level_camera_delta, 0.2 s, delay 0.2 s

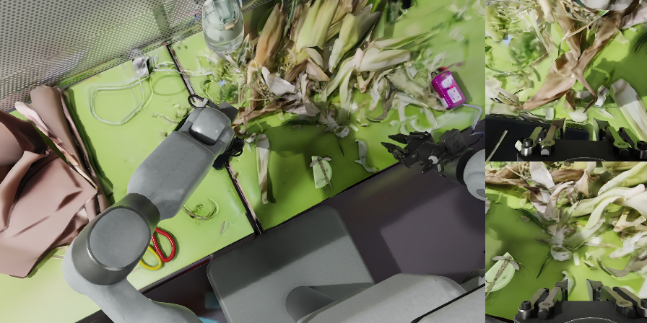R 360 1119 289, -39 82 42, 74 1 67, 26. L -28 1181 310, 15 96 23, 85 -1 -52, 38. Camera 1230, 0 98 21, 100 0 0

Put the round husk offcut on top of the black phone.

R500500500500500500501 L501513504500497501501
